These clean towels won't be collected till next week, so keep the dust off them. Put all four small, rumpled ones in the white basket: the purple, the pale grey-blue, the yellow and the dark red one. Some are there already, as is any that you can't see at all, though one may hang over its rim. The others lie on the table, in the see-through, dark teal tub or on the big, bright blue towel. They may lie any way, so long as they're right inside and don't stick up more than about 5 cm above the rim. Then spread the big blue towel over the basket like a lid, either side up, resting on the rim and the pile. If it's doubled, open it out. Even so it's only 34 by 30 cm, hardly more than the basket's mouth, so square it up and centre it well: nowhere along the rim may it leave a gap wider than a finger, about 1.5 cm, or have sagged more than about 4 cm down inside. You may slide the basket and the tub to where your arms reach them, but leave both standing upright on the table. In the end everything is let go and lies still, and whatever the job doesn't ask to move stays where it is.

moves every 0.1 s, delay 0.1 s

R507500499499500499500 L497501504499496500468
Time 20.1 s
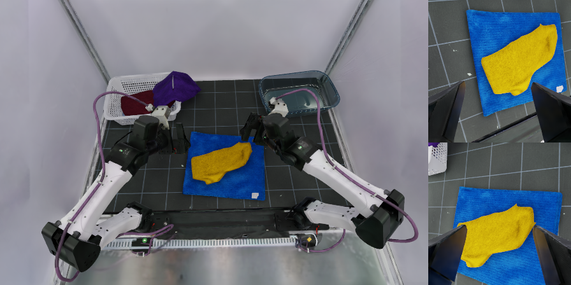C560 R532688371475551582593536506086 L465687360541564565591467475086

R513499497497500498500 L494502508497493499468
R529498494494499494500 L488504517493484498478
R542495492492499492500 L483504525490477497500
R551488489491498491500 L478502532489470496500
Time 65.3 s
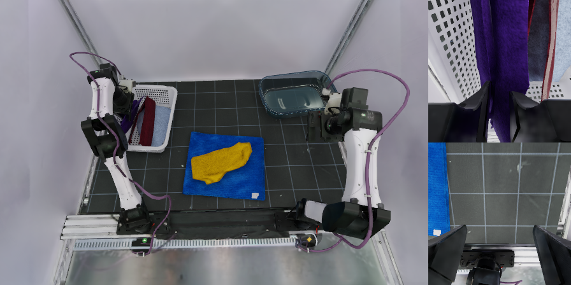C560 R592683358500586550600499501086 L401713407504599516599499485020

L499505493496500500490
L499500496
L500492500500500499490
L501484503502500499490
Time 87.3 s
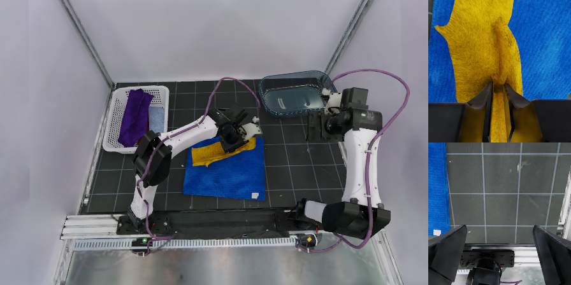C560 R592683358500586550600499501086 L513714365536593508525499403013

L473439482
L479455487
L483474490
L486485492
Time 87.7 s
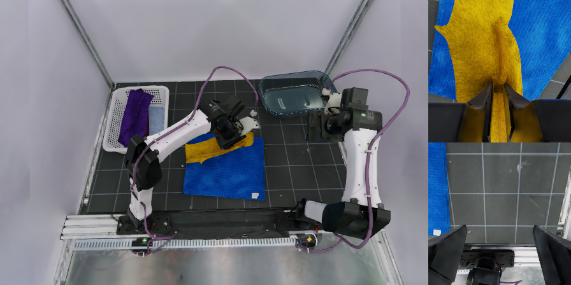C560 R592683358500586550600499501086 L509702362536593508525499403013

L488486494
L490485496
L492485497
L494486499503499499490
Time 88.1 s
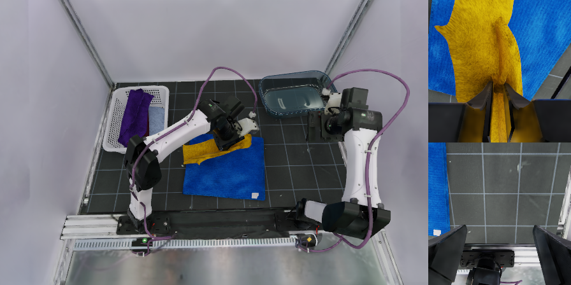C560 R592683358500586550600499501086 L507702360534594507525498403013

L497489500
L499495501
L501501502
L502504501
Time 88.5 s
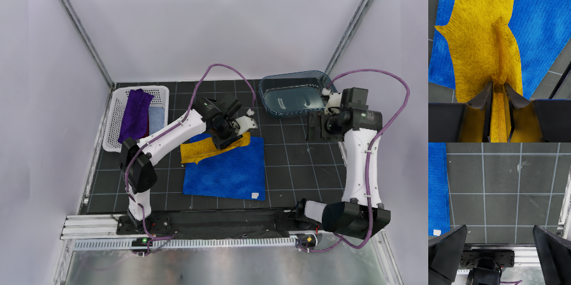C560 R592683358500586550600499501086 L506698360535593510526501403013

L502504501
L502504501
L502504501
L502504501
L502504501
L502503501
L502503501
L502503501
L502503501
L502503501
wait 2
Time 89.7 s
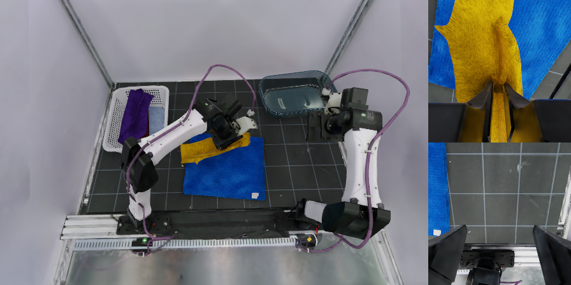C560 R592683358500586550600499501086 L506699360534593509526500403013

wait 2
L495498506500497499490
L488498511500493500490
L472497524499485500490
L458495535499478501490
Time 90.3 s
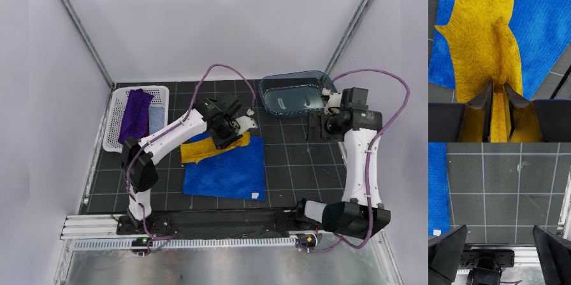C560 R592683358500586550600499501086 L505699362535593510528500404013

L446494543499472501490
L441492544499469502490
L441491541498469502490
L442489539498469502490
